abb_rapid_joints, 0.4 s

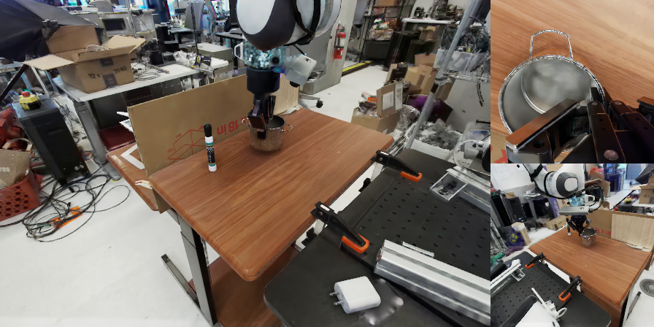R joints 15 29 -7 -120 6 149 -26, 580 73 59, 0 0 -100, -49 87 0, 4. Camera 199 449 347, 63 -52 -58, -65 -76 -2
MoveAbsJ [14.5,29.4,-7.2,-119.5,6.2,149.0,-26.0], vmax, fine, tool0;
g_MoveTo 3.6;

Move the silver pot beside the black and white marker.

MoveAbsJ [14.2,31.1,-6.9,-117.5,6.3,148.5,-26.1], vmax, fine, tool0;
g_MoveTo 0.0;
